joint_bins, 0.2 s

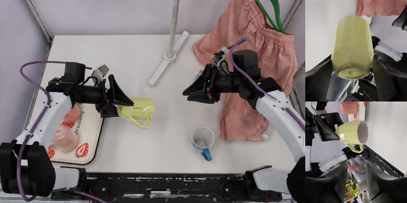R joints 16 74 61 -28 -47 51, 258 -79 250, 28 85 -45, -3 -46 -89, 34. L joints -5 75 56 -43 54 -28, 236 136 197, 19 -84 -51, 4 -51 86, 74. Camera -170 17 948, 50 3 -87, 1 -100 -3

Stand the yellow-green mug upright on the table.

125 119 106 170 114 156 104 122 130 106 191 146 84 101
